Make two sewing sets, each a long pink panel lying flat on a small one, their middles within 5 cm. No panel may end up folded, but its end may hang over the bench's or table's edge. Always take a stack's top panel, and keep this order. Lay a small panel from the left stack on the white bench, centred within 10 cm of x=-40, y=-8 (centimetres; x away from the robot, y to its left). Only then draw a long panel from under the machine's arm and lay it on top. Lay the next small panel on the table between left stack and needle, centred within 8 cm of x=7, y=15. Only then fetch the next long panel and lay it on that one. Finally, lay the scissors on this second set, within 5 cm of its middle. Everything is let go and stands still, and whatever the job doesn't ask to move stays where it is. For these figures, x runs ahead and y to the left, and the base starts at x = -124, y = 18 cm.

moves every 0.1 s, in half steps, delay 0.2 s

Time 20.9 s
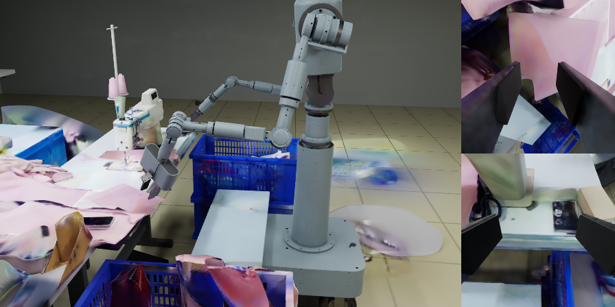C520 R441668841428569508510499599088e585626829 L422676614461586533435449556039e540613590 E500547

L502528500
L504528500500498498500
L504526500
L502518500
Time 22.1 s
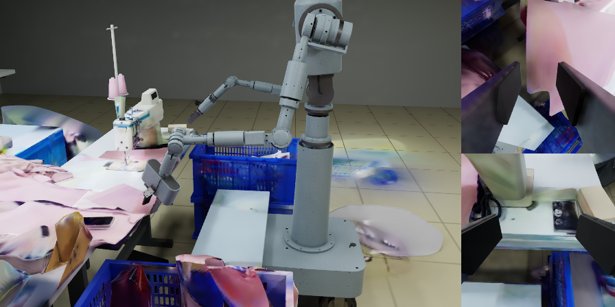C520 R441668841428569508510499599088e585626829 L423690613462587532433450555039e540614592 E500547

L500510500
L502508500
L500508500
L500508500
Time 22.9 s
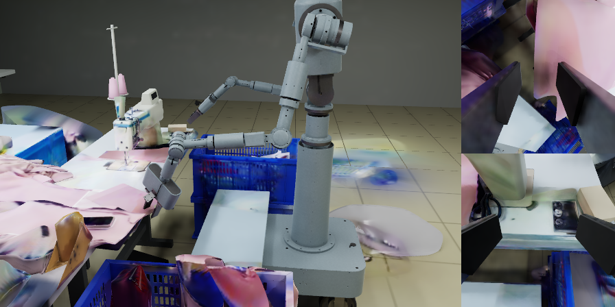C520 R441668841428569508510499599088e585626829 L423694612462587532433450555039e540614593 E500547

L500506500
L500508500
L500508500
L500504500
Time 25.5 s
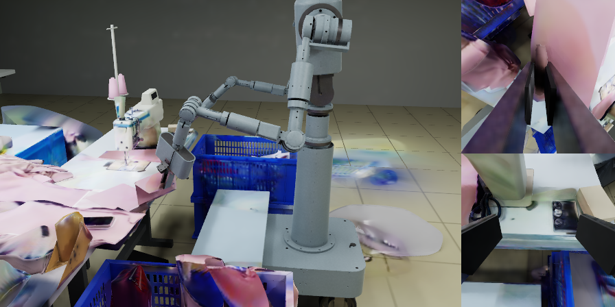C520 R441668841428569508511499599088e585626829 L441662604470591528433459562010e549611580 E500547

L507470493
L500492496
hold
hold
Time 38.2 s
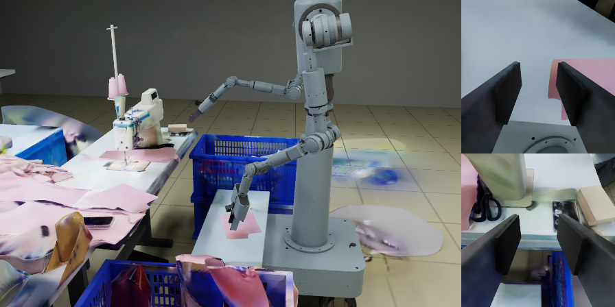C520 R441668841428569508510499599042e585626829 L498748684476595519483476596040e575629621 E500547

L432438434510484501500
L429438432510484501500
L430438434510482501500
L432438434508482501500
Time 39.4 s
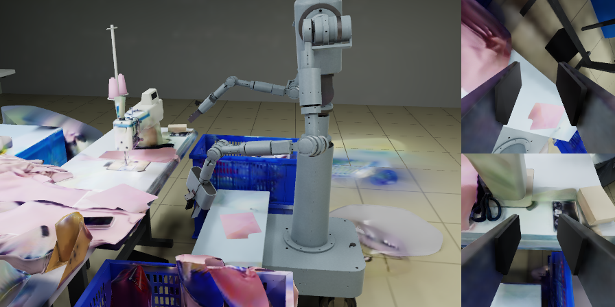C520 R441668841428569508510499599042e585626829 L456709643469590530449457575040e562620590 E500547

L417438446506488501500
L413436448506488501500
L413436450506488501500
L413436450506488501500
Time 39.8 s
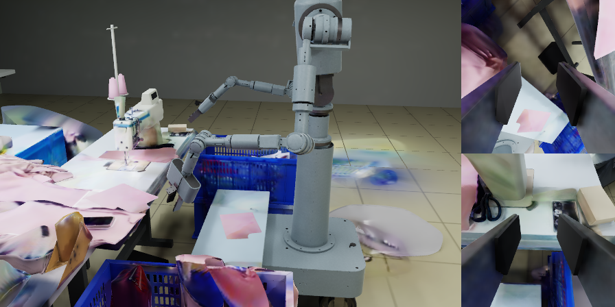C520 R441668841428569508510499599042e585626829 L437694630465588532441453566040e550615585 E500547

L415436450506488501500
L429446460506490501500
L446460470504492500500
L472480483
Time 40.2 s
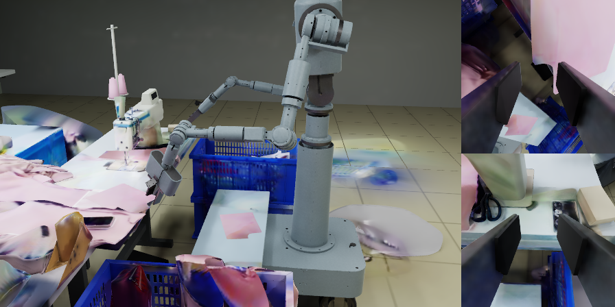C520 R441668841428569508510499599042e585626829 L423683621462587533437450559040e539610583 E500547

L492494497
hold
hold
hold
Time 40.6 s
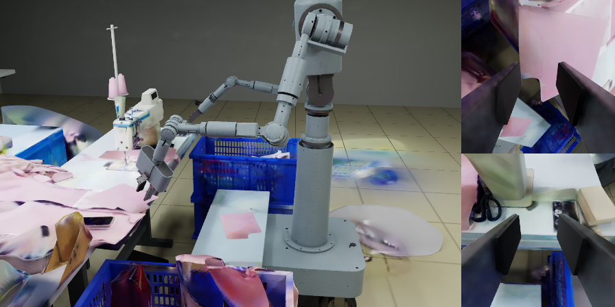C520 R441668841428569508510499599042e584626829 L417679618461586533435449557040e534607583 E500547

Re500500498
R497502494496504500500e498500496
R494506487490510501500e495500491
R492508481488512501500e492500485
R491510475484514500500e490500481
R488512469480518500500e487500477
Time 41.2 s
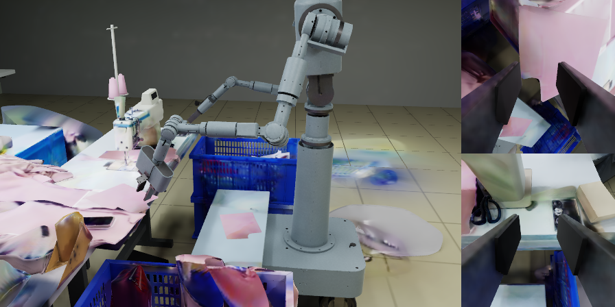C520 R441669840429569509516504599042e584626828 L417679618461586533435449557040e534607583 E500547

R485512461476522503500e487500473
R485512458474524501500e486500469
R484512452474526501500e482498466
R482512448472526503500e484498466
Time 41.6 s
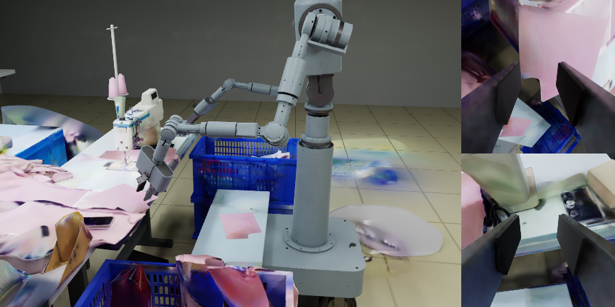C520 R438672832429570508533522592042e581626823 L417679618461586533435449557040e534607583 E500547

R483512442470526502500e484498464
R483512440468530502500e481496462
R480508434468530504500e481494460
R482508432468528502500e481494460
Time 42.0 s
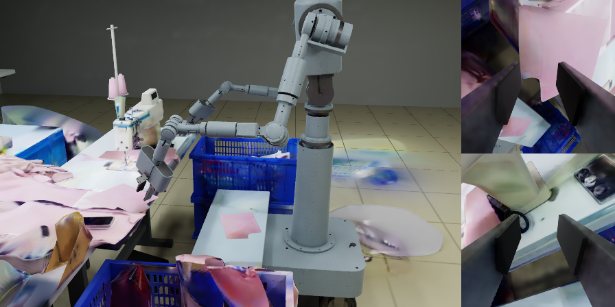C520 R435674822430571508549540578042e578625816 L417679618461586533435449557040e534607583 E500547

R482504432468528502500e481492460
R482502434470528504500e483492460
R482502432470526504500e483492460
R484500431470526502500e484490464
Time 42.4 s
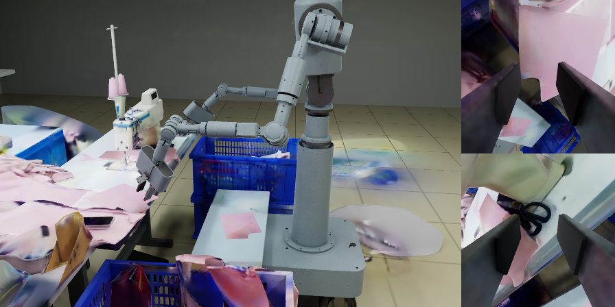C520 R431676809430571506563557553042e574624808 L417679618461586533435449557040e534607583 E500547

R486498433470524502500e486490465
R486494435474522503500e488490465
R489496441476522503500e490490469
R490494447478518503500e491492473
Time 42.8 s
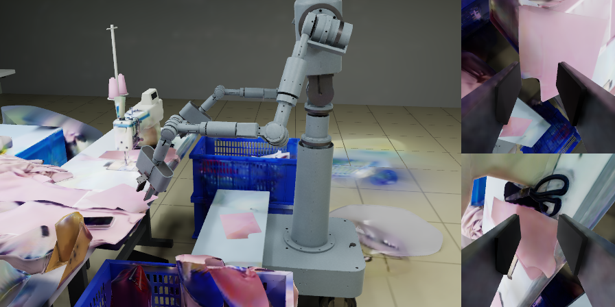C520 R427676793429571505570568522042e570622800 L417679618461586533435449557040e534607583 E500547

R492496453480514502500e491492475
R493496459484512502500e493492479
R494496466488512501500e492494483
R495496476490508501500e495496489
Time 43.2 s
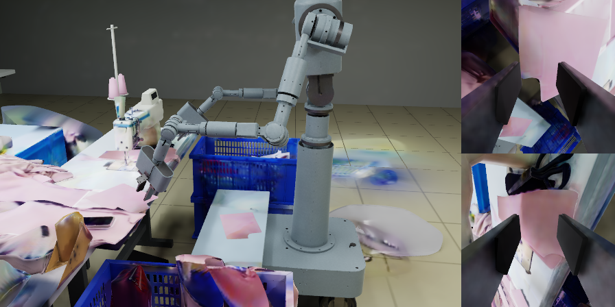C520 R425675783429570503570571503042e569620794 L417679618461586533435449557040e534607583 E500547

R498498486494504501500e497496492
Re498498496
hold
hold
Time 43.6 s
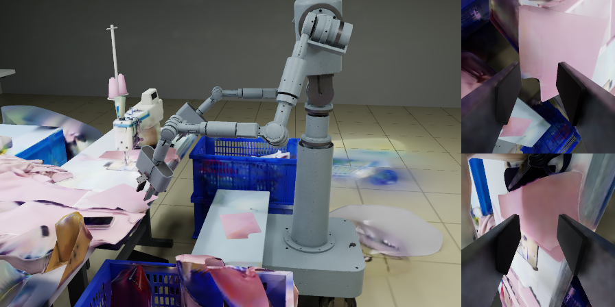C520 R425674780428569502569572497042e567619793 L417679618461586533435449557040e534607583 E500547

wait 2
R493502495e490496501
R478512481e472490503
R455522465498498500500e448480504
R442530457e430470504
R439532459e420460504
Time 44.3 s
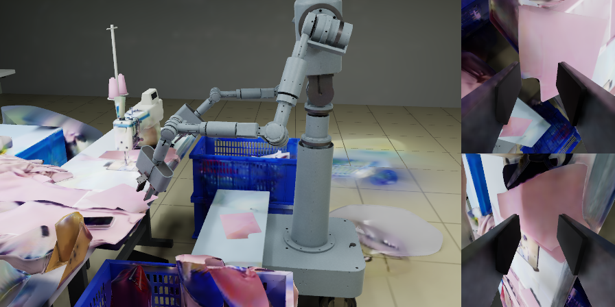C520 R421677777428570502569572497042e563618793 L417679619461586533435449557040e534607583 E500547

R440530469e418454504
R444526485e420452506
R455522497e432454506
R466516506504500500500e448460504
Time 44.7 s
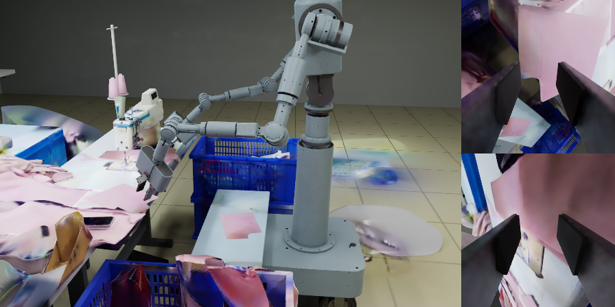C520 R408685769428570501569572496042e547609794 L417679619461586533435449557040e534607583 E500547

R481508506e468474502
R490500501e488490499
hold
hold
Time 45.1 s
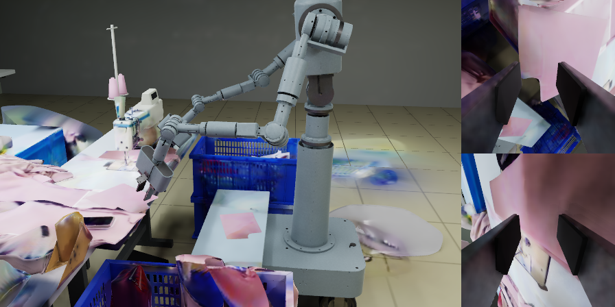C520 R403687770428569502569572498042e538603794 L417679619461586533435449557040e534607583 E500547

hold
hold
R500502500
R500506500
R500508500
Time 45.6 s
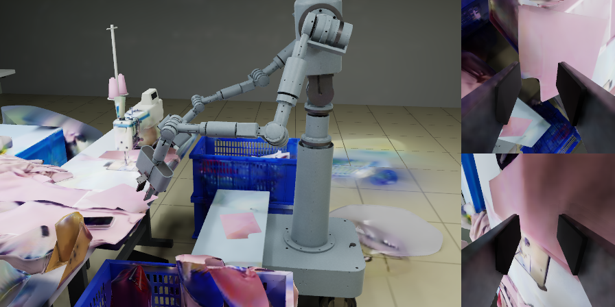C520 R403687770428570502570572498042e538603794 L417679619461586533435449557040e534607583 E500547

R500508500
R500508500
R500508500
R500508500
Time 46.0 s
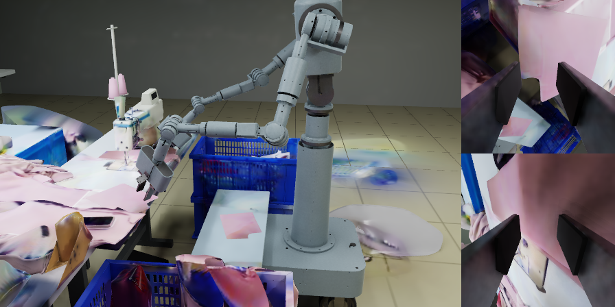C520 R403689770428570502570572497042e537602794 L417679619461586533435449557040e534607583 E500547

R500508502
R498508500
R498508500
R500506500
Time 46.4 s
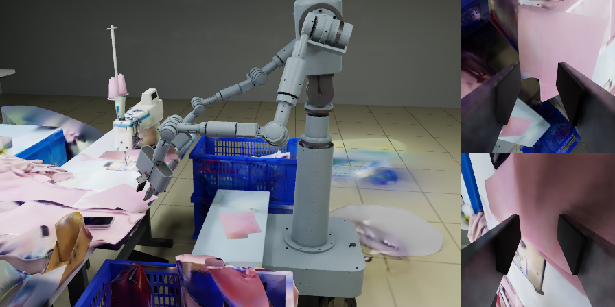C520 R403690770428569502569572497042e536601794 L417679619461586533435449557040e534607583 E500547

R500508500
R500508500
R500500500
R500500500
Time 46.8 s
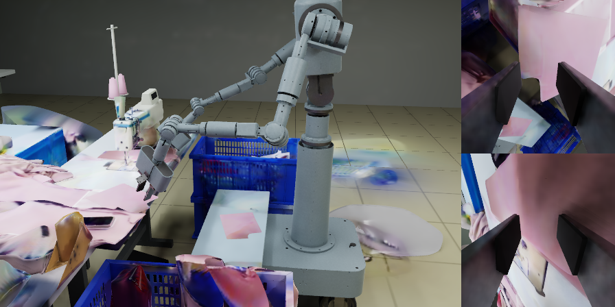C520 R402691770427569502569573497042e535600794 L417679619461586533435449557040e534607583 E500547

hold
R500500500
hold
hold
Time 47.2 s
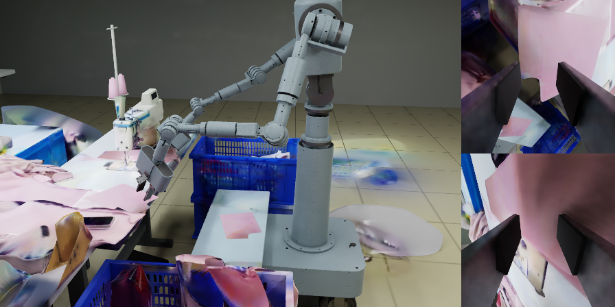C520 R402691770427569502569573498042e535600794 L417679619461586533435449557040e534607583 E500547

hold
R504502500
R508502501
R516502498
R524502497
R528500497
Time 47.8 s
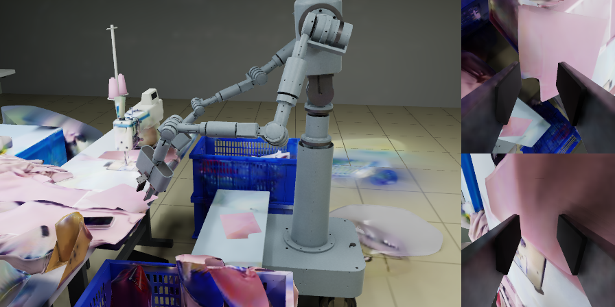C520 R403691769427569502569573498042e537601794 L417679619461586533435449557040e534607583 E500547

R526502499
R526504499
R528504499
R528502497
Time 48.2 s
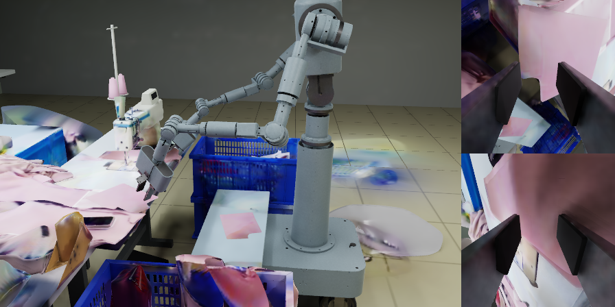C520 R408691769427569502568573498042e544608794 L417679619461586533435449557040e534607583 E500547

R528502497
R516488498e520516516
R504474502e508510517
R531464502501496490500
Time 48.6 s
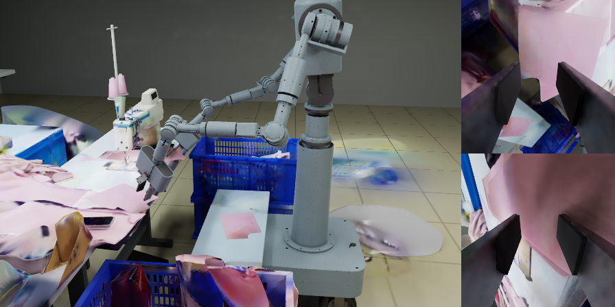C520 R414691768428569502569572497042e551612795 L417679619461586533435449557040e534607583 E500547

R561458501500494480500
R569460502499494478500
R566460500499494478500
R566462498499494476500
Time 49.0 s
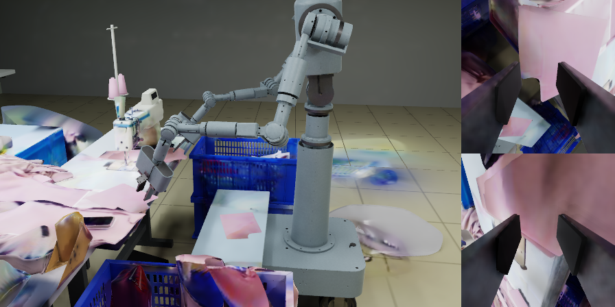C520 R423684768436577500577564500042e556616798 L417679619461586533435449557040e534607583 E500547

R566462500499494476500e504506518
R536478502501498488500e500504516
R500492502
hold
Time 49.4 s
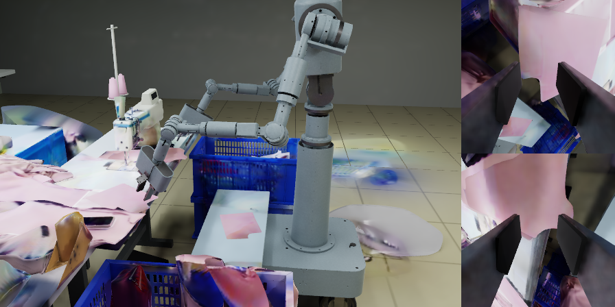C520 R437677769450587498587550503042e559618800 L417679619461586533435449557040e534607583 E500547

hold
hold
R500500500
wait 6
R504512500
R508524499
R508528499500498500500
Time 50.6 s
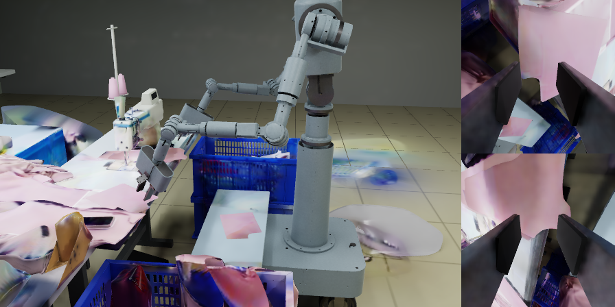C520 R437677769450586498586550503042e559618801 L417679619461586533435449557040e534607583 E500547

R510528499
R510528501500496500500
R510528501e504504516
R508526501
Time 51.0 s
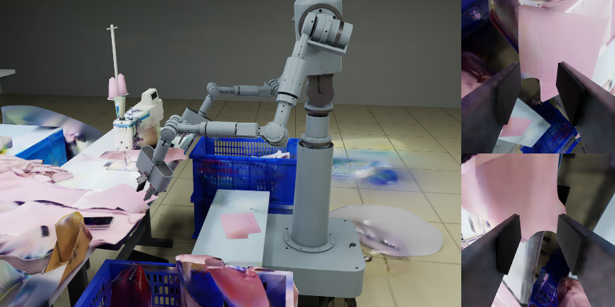C520 R439683768450586497586550504042e561619801 L417679619461586533435449557040e534607583 E500547

R506520501
R506518499500498498500
R504518500
R502518502
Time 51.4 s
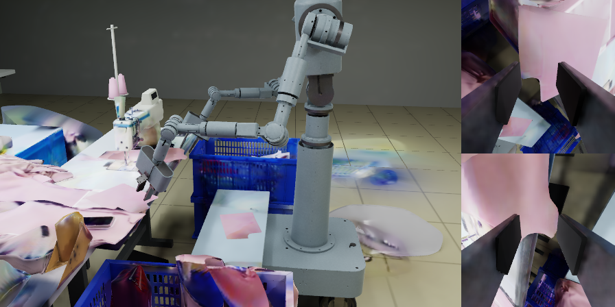C520 R441688768450587496587550505042e562620803 L417679619461586533435449557040e534607583 E500547

R502516500
R502514500
R502514500
R502512500
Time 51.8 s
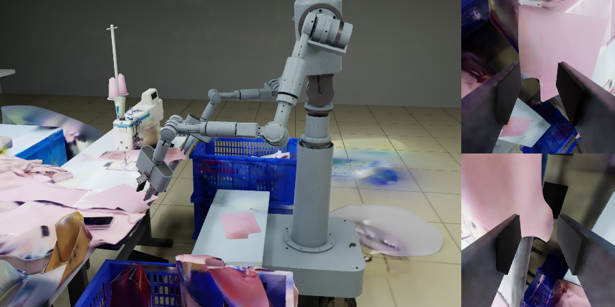C520 R441691768450587496587550506042e562620803 L417679619461586533435449557040e534607583 E500547

R502510500
R502510500
R502510500e499502512
R502508500500498500500e499502512
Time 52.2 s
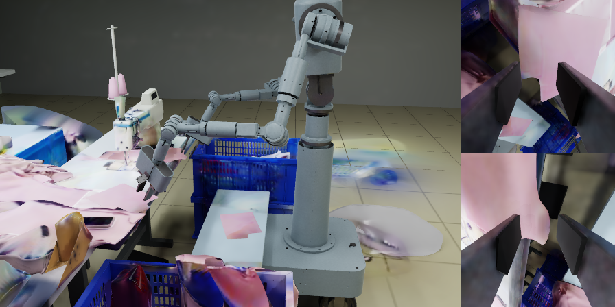C520 R441694768450587496587550506042e562620803 L417679619461586533435449557040e534607583 E500547

R500508504
R502508502
R502508500
R502508500
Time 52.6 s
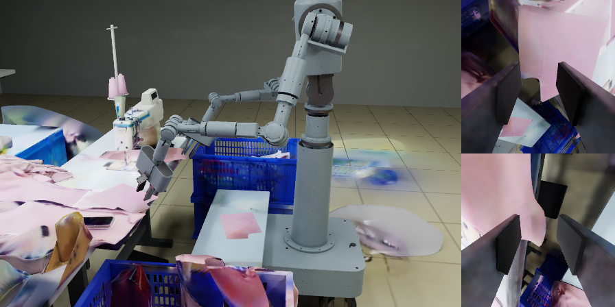C520 R442695768450587496587550506042e562620804 L417679619461586533435449557040e534607583 E500547

R502508500
R500508500
R502508500
R502508500
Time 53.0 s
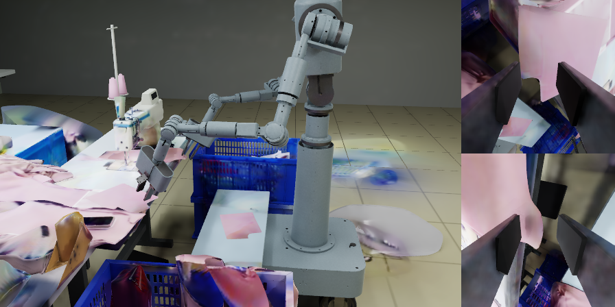C520 R442697768451587496587550506042e562620804 L417679619461586533435449557040e534607583 E500547

R500504500
hold
hold
hold
